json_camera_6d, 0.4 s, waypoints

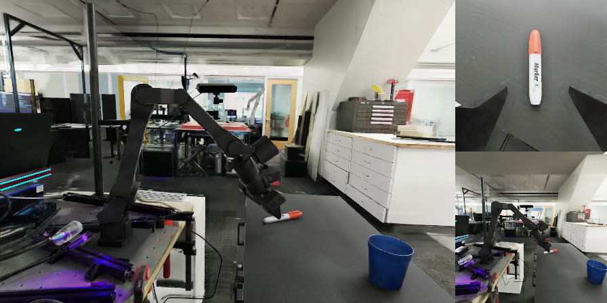R 130 180 714, 49 80 34, 37 16 -92, 84. Camera 333, 2 -99 -16
{"arm": {"position": [0.130, 0.180, 0.714], "rotation": [0.788, -0.578, 0.213, 0.367, 0.163, -0.916], "gripper": 0.084}}

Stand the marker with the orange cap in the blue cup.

{"arm": {"position": [0.135, 0.191, 0.720], "rotation": [0.787, -0.579, 0.215, 0.369, 0.162, -0.915], "gripper": 0.053}}
